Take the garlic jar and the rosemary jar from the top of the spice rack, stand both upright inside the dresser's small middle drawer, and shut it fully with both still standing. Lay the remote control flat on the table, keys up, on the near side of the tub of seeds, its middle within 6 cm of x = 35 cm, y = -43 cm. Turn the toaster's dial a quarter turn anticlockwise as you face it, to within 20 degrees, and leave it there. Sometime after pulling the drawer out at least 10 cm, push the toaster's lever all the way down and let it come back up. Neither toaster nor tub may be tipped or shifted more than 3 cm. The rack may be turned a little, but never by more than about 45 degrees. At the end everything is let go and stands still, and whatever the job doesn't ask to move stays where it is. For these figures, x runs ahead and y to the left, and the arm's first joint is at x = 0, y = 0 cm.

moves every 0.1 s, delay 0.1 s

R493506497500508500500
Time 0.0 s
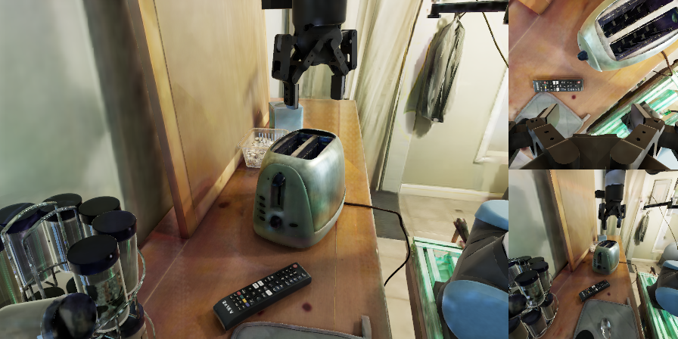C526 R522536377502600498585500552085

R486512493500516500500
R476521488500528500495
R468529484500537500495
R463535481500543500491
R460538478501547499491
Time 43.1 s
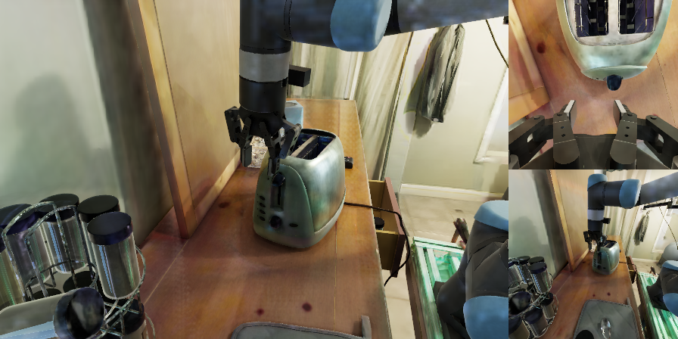C526 R498569379492598517583516447045

R501552463535509521500
R510546473537509522500
R517540482538510523500
R521535488538510523500
R523531491536509522500
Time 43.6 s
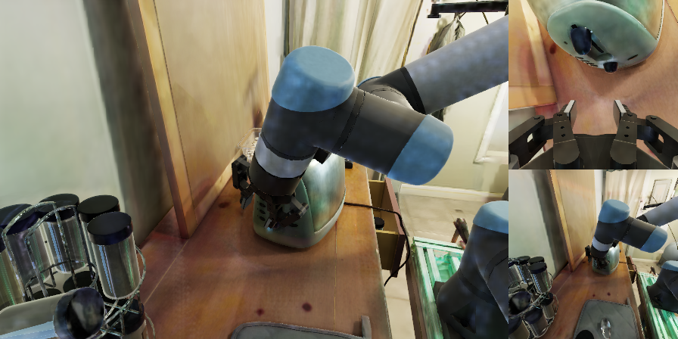C526 R499584370476581553571552453045

R523527493534509521500
R518519495525506515500
R513512497516504510500
R508506498509503506500
R505503499504501503500
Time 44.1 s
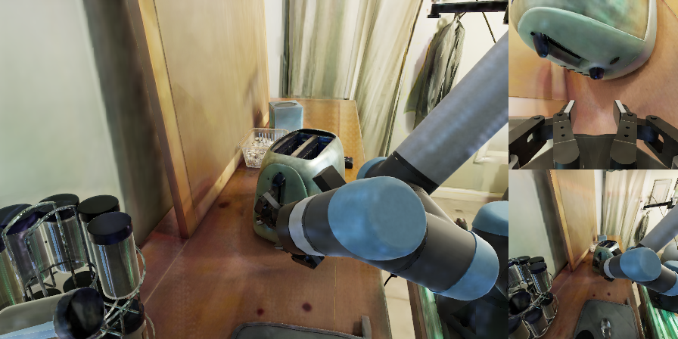C526 R504590368469559575558574466045

R502501500
R501501500
hold
hold
hold
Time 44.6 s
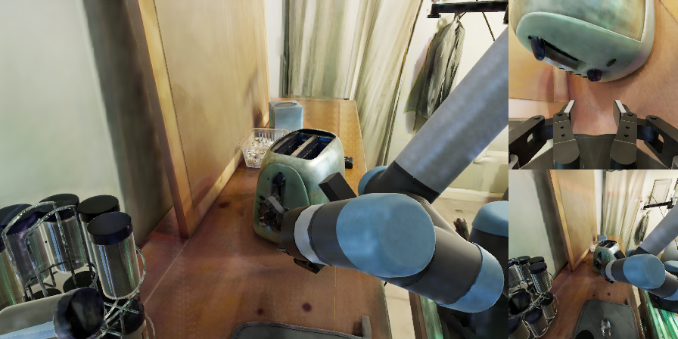C526 R505591368468557576557576467045

hold
hold
R500503508
R500507517
R501510526
R501513532
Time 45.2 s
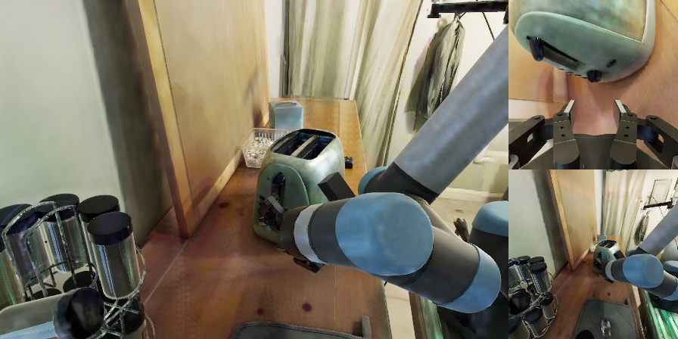C526 R505592370468557576557575467045

R501513532500501500495
R501513530500501500495
R500511526500501500495
R500510522
R500507516
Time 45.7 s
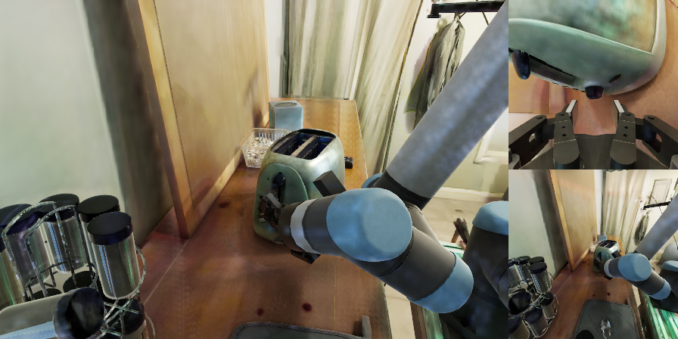C526 R505595379469557576557575467039

R500505510
R500503506500500500460
R500502504500500500460
R500501502500500500460
hold
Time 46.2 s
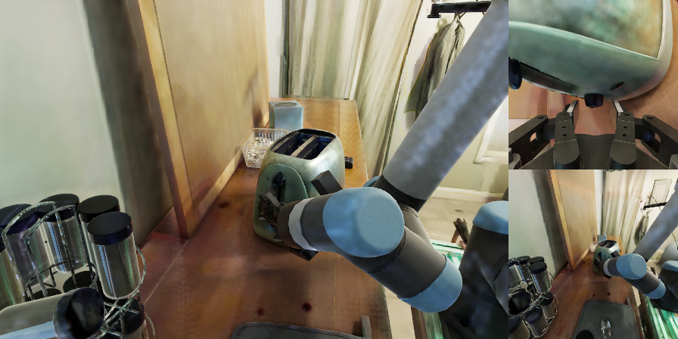C526 R505597382469557576557575467030

R500500501500500500470
R500500501500500500477
R500500501500500500477
R500500501500500500477
R500500500500500499490
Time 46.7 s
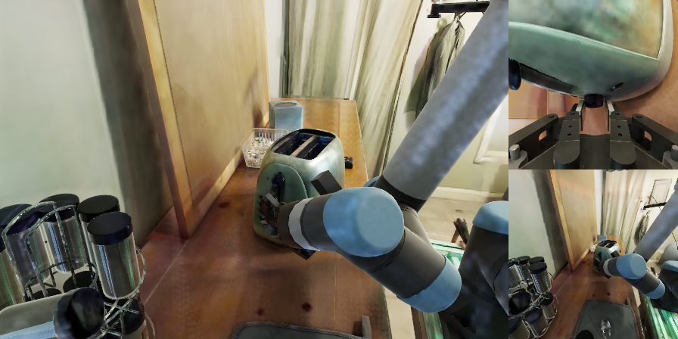C526 R505597382468557576557575467023

R500500500499500497490
R500500500497500494490
R500500500495500492490
R500500500493500488490
R500500500492500486490
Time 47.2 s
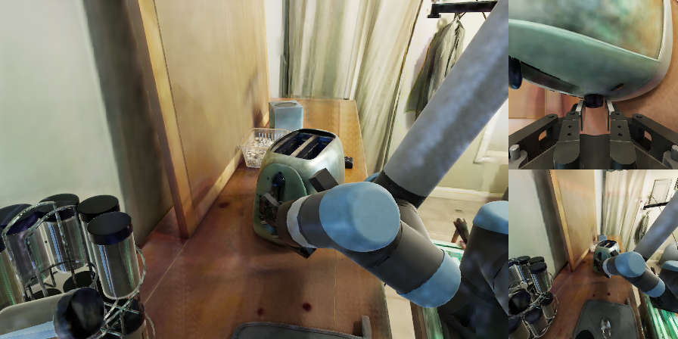C526 R505597382471561574560572465023

R501500500491500484490
R501500500490501483490
R501500500490501483490
R501500500490501482490
R501500500490500482490
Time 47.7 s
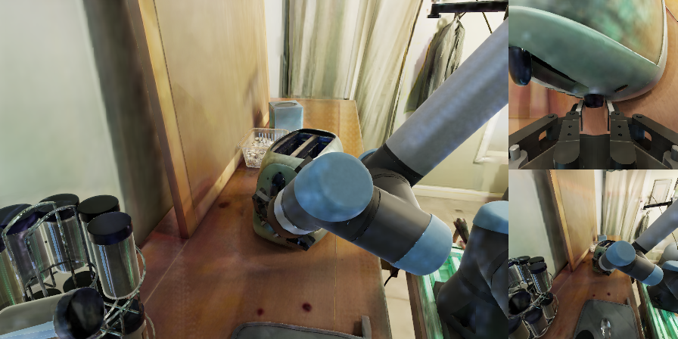C526 R505597382482571568571557459023

R500500500490500482490
R500500500490500482490
R501500500489500482490
R501500500489500482490
R501500500489500483490
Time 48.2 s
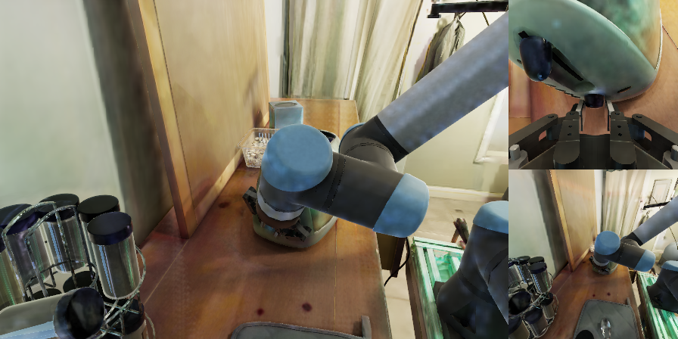C526 R505597382496580560580538454023

R501500500490500483490
R501500500490500483490
R501500500490500482490
R500500500490500482490
R500500500490501482490
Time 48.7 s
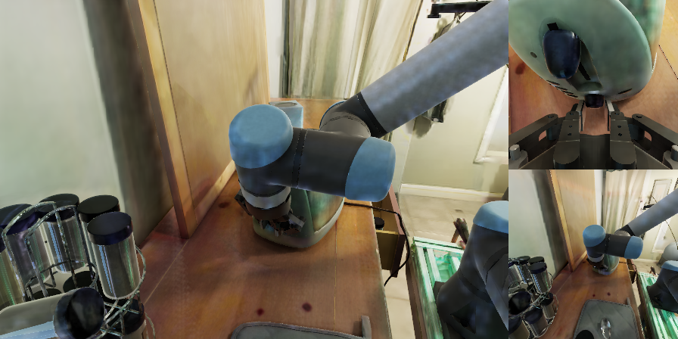C526 R505597382511585551585519451023

R500500500490501482490
R500500500490501482490
R500500500489500482490
R500500500489500482490
R500500500489500482490
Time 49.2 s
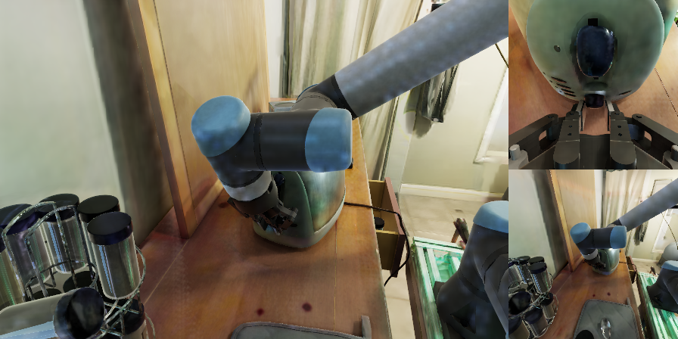C526 R505597382527587542586497450023

R500500500490500482490
R500500500490500482490
R500500500490500483490
R500499500490500483490
R500500500490500483490
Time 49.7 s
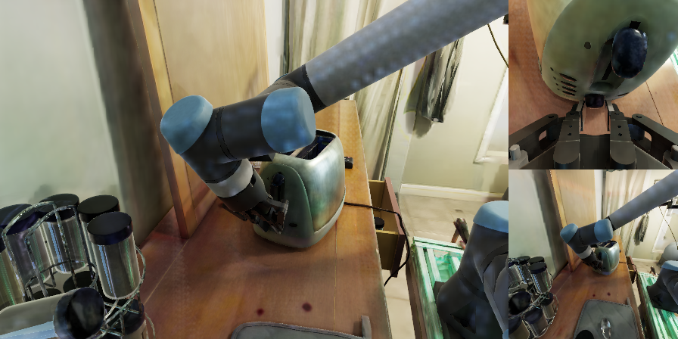C526 R505597381543584533584476451023

R500500500490500482490
R500500500490500482490
R500500501490500482490
R500500501490500482490
R500500501490500482490
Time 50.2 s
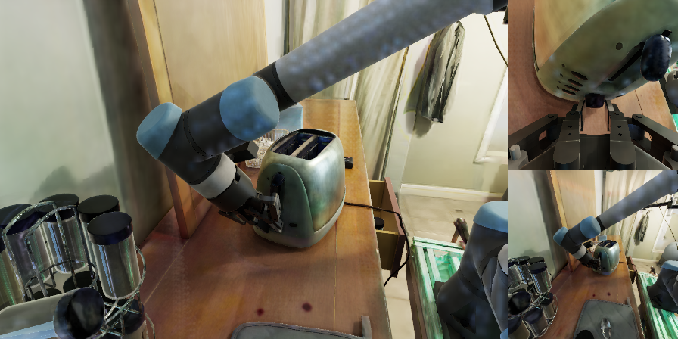C526 R505597381558578524578456455023

R500500501490500483490
R500500501490500483490
R500500501491500485490
R500500501492500487490
R499500501495500490490
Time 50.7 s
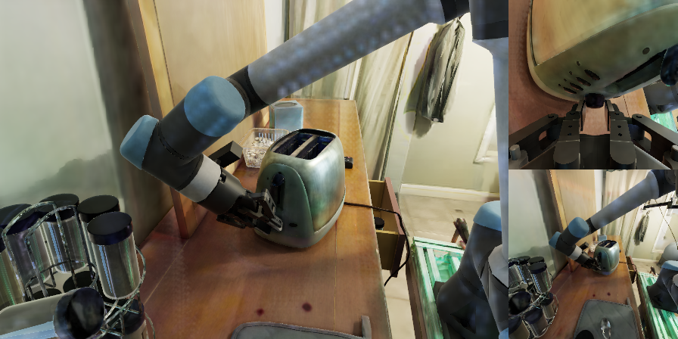C526 R505597381570569517569439460023

R499500501497500494490
R499500501498500496490
hold
hold
hold
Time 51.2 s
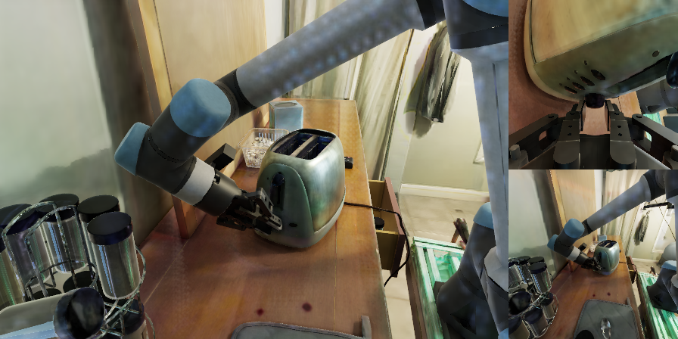C526 R505597381574565515565434462023

hold
hold
hold
R499500501500500500517
R499500501500500500517
R499500501500500500517
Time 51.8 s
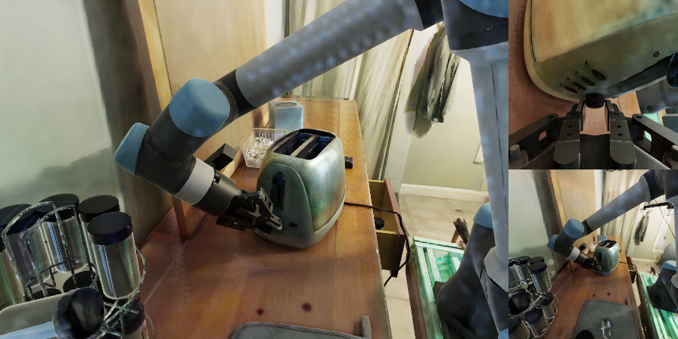C526 R505597381574565515565434463023

R499500501501500500517
R499500501501500500516
hold
hold
hold
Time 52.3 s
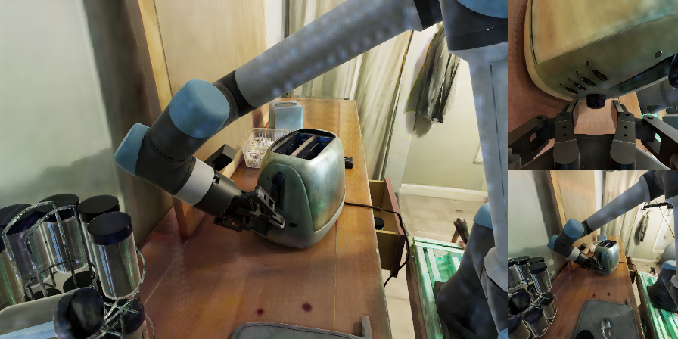C526 R505597382574565515565434462040

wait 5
R498496495501501507500
R495492491502502514500
R492488487503503521500
R490484484504503526500
R491475485505504529491
R493467487506504531491
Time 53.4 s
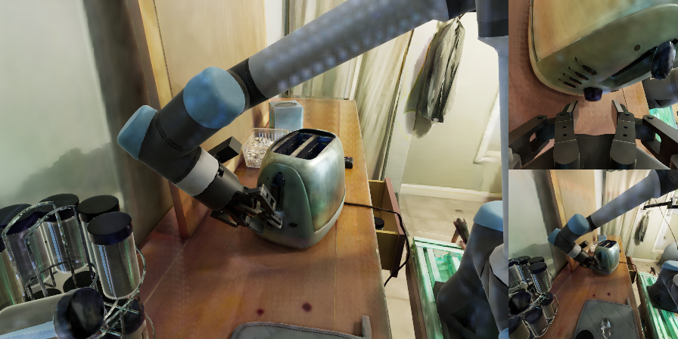C526 R503594379562577516575448459040

R495459490506504531482
R497454493506504532482
R498450495506504532479
R499448496506504532482
R502445501505504530479
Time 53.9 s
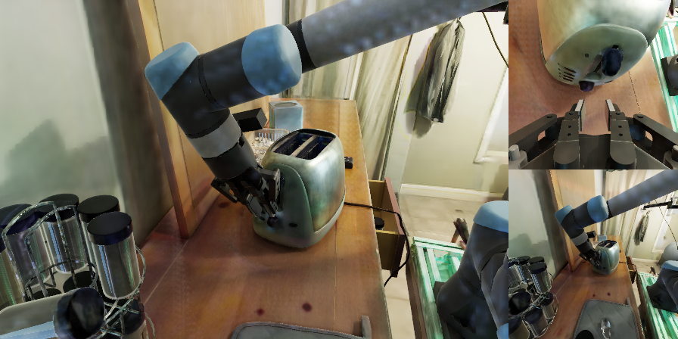C526 R501581376535592519585477453022

R505443505505504527482
R510453515503503520484
R514464523502502513487
R514486522501501508493
R512505519501500504500
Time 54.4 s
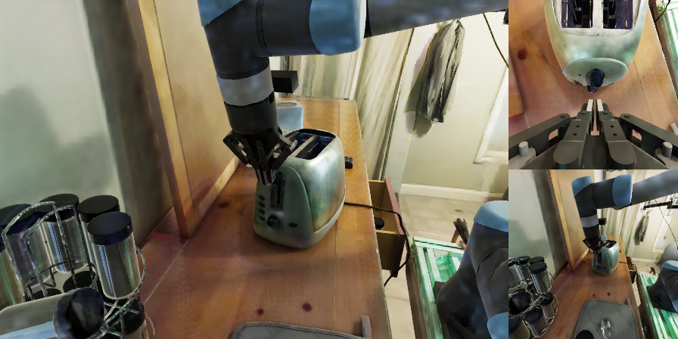C526 R504567379515596522587498450002

R508520512
R505529507
R503534504
R502536502
R502536502
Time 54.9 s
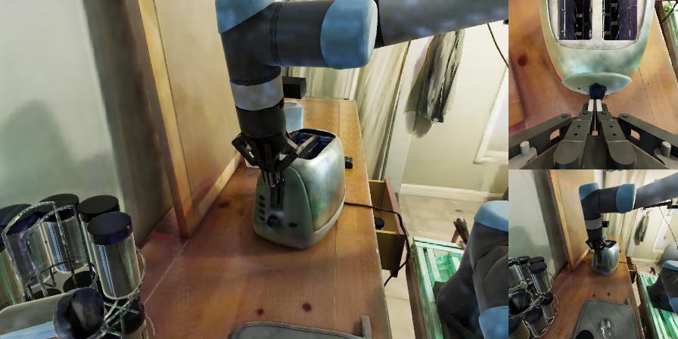C526 R505574382513597522587500450001

R502536501
R502532501
R502528501
R502520501
R502513501
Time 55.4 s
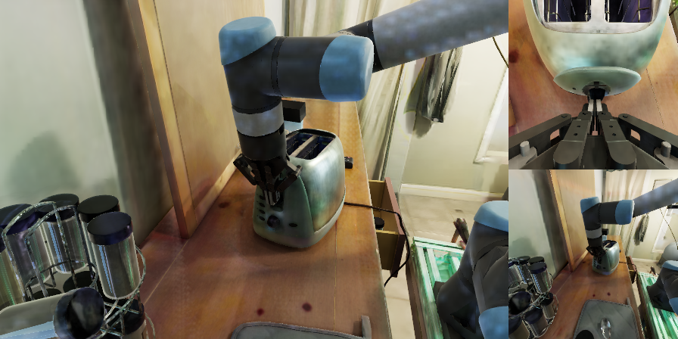C526 R505583382512597523587501450001

R502508501
R502505501
R502504501
R502504501
R502503501
R502503501
R502503501
R502503501
R502503501
R502503501
R502503501
R502503501
R502492501
R502481501
R502469501
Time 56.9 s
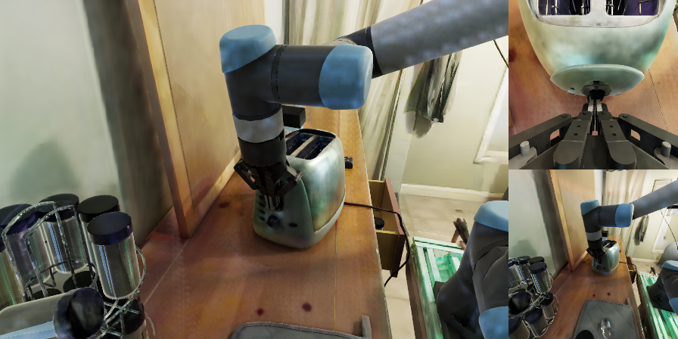C526 R505583382512597523587500450001

R501460501
R500453500500504501499
R498450499499507502499
R492439495498518506514
R487430491497528509514
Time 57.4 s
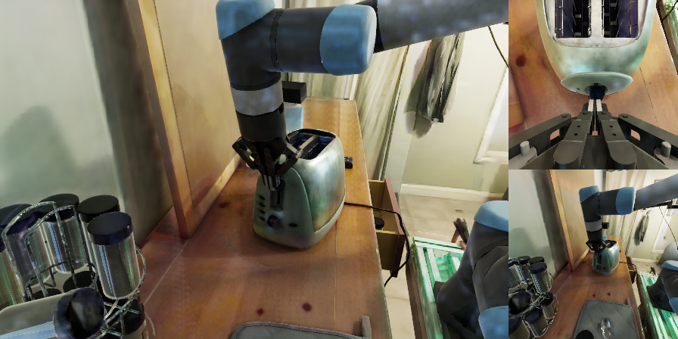C526 R505570382513597522585501447001

R479425482497538512527
R473422474496545515527
R466433459496548516528
R460446446496548516522
R456462435496546515520
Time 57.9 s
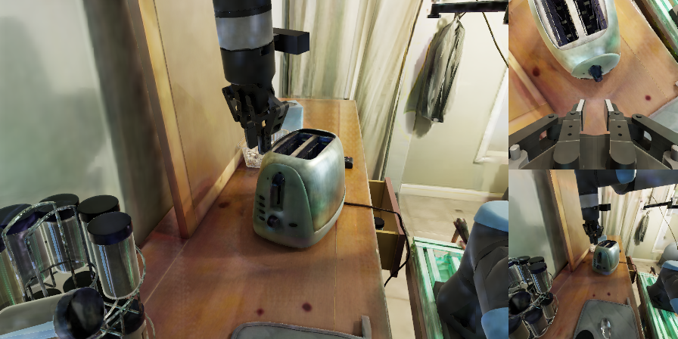C526 R497549375506599514555509417028

R454474427496544514515
R452482422496542514516
R452487420496541513513
R450490420496542514515
R448491420495542514512
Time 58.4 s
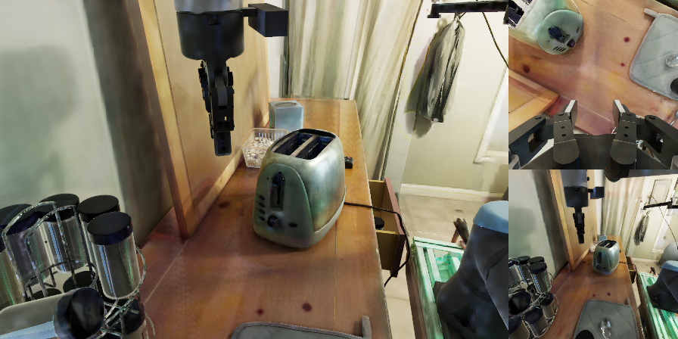C526 R483542353497599510512510401047

R444493423495545515511
R440494425495547516508
R442496436496545515505
R445497445496541514500
R460498462497530510500
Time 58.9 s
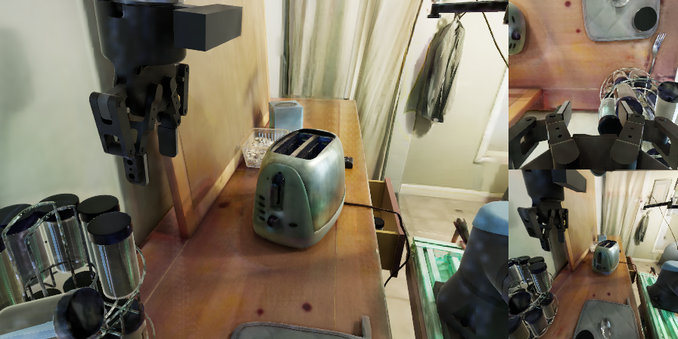C526 R466540331486599510465504407058

R474499476498520507500
R485499487499511504500
R492500494499505502500
R496500498
R498500499
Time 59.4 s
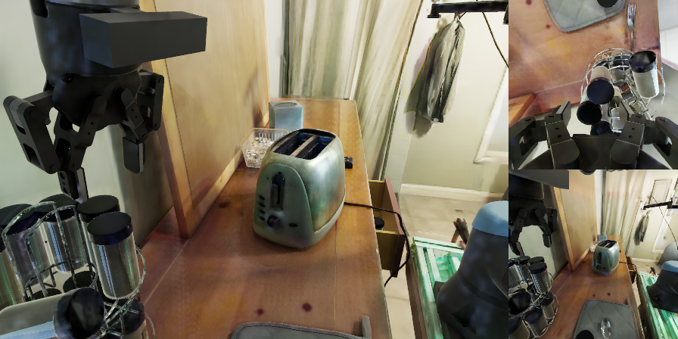C526 R460540325483598511449500414058

hold
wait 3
R497505499
R494510497
R495520497
R496530497
